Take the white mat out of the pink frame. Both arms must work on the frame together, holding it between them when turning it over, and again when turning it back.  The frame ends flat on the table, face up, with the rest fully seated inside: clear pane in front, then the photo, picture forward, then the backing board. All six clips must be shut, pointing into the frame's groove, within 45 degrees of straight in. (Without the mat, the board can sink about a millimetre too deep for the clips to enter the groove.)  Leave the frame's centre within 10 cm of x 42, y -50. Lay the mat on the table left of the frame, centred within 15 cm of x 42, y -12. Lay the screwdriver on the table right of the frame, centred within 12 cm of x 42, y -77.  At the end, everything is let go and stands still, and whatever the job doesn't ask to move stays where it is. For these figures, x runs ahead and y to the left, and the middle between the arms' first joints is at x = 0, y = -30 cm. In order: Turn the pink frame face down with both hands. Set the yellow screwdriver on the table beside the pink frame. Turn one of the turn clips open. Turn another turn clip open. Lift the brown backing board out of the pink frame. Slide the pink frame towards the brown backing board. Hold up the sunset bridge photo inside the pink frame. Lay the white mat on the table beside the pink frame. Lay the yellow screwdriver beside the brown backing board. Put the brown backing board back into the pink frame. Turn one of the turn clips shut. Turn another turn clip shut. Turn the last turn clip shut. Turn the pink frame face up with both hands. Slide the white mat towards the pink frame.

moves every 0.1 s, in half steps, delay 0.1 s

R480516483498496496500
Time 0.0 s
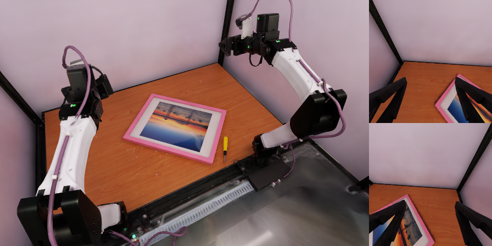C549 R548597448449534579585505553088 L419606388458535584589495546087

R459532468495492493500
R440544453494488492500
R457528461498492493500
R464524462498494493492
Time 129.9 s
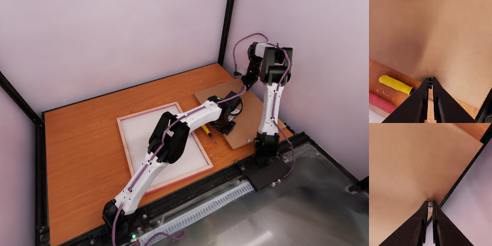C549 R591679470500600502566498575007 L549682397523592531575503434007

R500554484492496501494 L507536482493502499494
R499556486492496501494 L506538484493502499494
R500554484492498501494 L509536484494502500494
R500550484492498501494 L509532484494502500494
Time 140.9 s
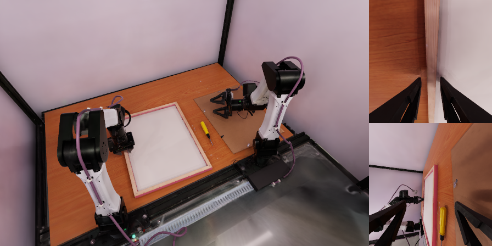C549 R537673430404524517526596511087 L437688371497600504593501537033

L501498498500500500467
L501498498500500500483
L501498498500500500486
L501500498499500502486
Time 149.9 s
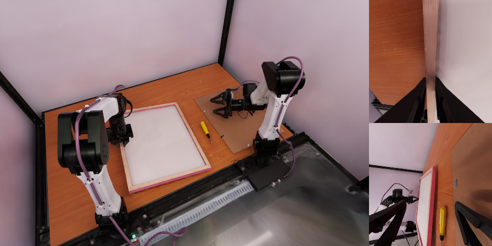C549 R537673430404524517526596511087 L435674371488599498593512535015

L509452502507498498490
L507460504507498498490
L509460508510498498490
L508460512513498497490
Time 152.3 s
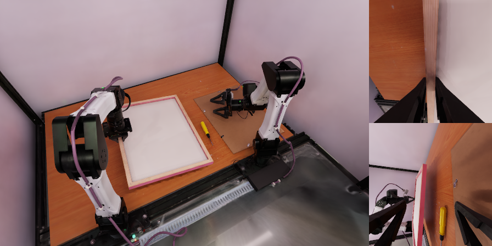C549 R537673430404524518526596511087 L436666371489599501593510536015

hold
hold
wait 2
L518502510500498500490
L537504521
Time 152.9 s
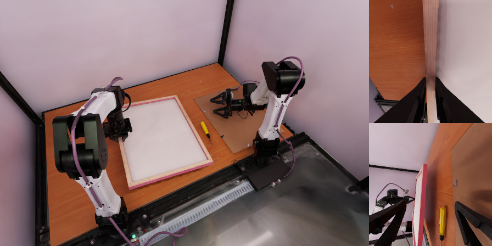C549 R537673430404524518526596511087 L436666371489599501593510536015

L552504531500496500490
L556498542503494500490
L552490547507490501490
L551486545507488501490
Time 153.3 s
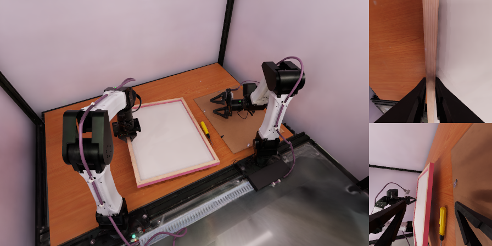C549 R537673430404524518526596511087 L445670375489599499593511535015

L552488541504488501490
L552490541502490501490
L550490537502490501490
L550490534502490501490
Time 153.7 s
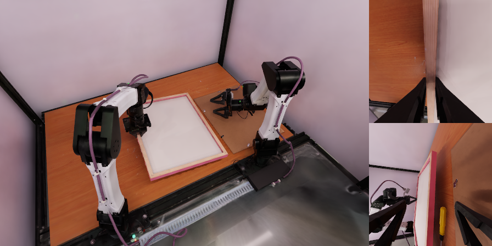C549 R537673430404524518526596511087 L454670381489599500592510538015

L532486521502492501490
L514484514502492501490
L500502506500494506490
L496522505499496507490
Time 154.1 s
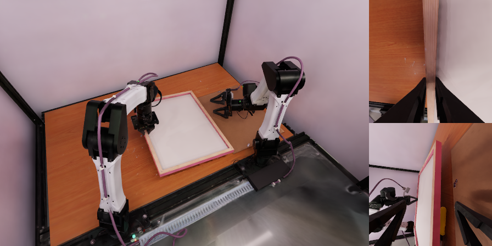C549 R537673430404524518526596511087 L460671385489599500591510540015

L495540506501498508490
L494554508501498508490
L489556507506498502490
L487546510510498498490
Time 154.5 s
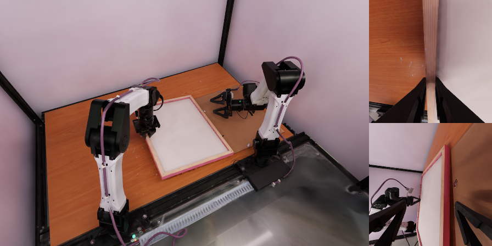C549 R537673430404524518526596511087 L461678384489599498591511541015

L482542503508498496490
L481524497
L478516495501500498490
L477510494
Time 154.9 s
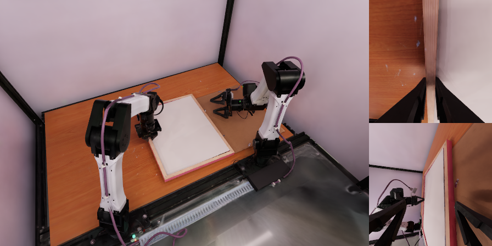C549 R537673430404524518526596511087 L462685386493600503591505541015

L475512492500500500490
L475514492502500501490
L474514491502500501490
L474512491502500501490
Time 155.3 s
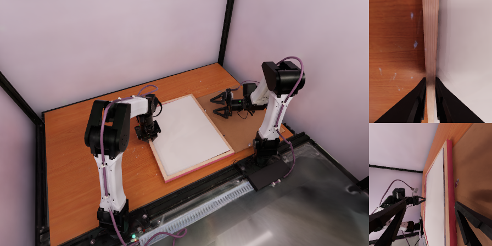C549 R537673430404524518526596511087 L462688386497600504591501541015

L474506491
L473502488
L473502488
L473502488498502506490
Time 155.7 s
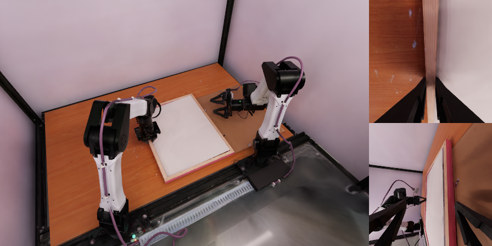C549 R537673430404524518526596511087 L462689386499600505591499542015

L473502488498500506490
L473502488498502506490
L476502488496502507490
L479502490496500507490
L482502490495500506490
